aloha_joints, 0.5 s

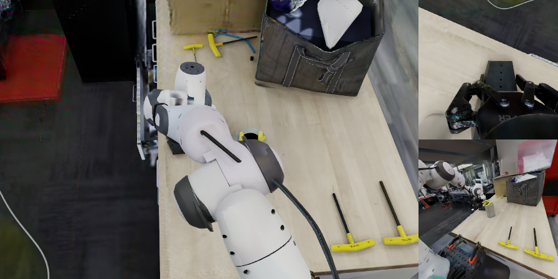R joints 25 63 -16 -70 30 127 66, 708 217 17, -6 16 -99, 94 35 0, 79. Camera -76 181 1197, 56 -4 -83, -9 -100 -1
[0.440, 1.101, -0.273, -1.215, 0.527, 2.218, 1.154, 0.90]

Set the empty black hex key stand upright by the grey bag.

[0.369, 1.146, -0.301, -1.138, 0.558, 2.200, 1.271, 0.45]
